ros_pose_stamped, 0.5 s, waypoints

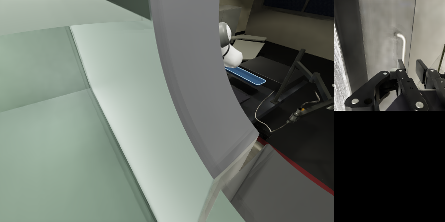R 455 389 133, 63 11 -77, -78 7 -62, 26. Camera 886 615 957, -45 -61 -66, -80 60 0
pose: {position: {x: 0.4548, y: 0.3885, z: 0.1332}, orientation: {x: -0.654, y: 0.677, z: -0.189, w: 0.281}}
gripper: {position: 0.0261}

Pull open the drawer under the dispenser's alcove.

pose: {position: {x: 0.5017, y: 0.4053, z: 0.0741}, orientation: {x: -0.656, y: 0.669, z: -0.190, w: 0.292}}
gripper: {position: 0.0259}
